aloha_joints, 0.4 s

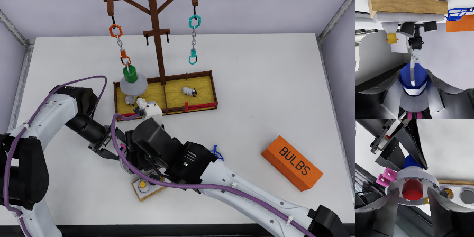R joints 54 98 82 -29 -1 40, 247 85 184, 39 59 -71, 36 -81 -47, 48. L joints -9 121 84 -80 49 -53, 267 123 124, -41 -70 -58, 84 -53 5, 36. Camera 68 -35 899, 37 2 -93, 0 -100 -2
[-0.150, 2.105, 1.475, -1.401, 0.854, -0.918, 0.42, 0.942, 1.717, 1.425, -0.499, -0.022, 0.703, 0.55]

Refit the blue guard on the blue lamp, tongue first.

[-0.150, 2.105, 1.475, -1.401, 0.854, -0.918, 0.00, 0.874, 1.585, 1.425, -0.772, -0.013, 0.728, 0.56]
